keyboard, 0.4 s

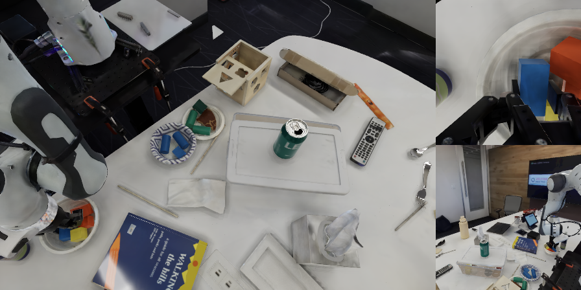R -417 692 89, -16 99 -5, 94 17 30, 35. Camera 728, 1 89 45, 100 -1 0

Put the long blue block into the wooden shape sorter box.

> d4 r21 w7 x35
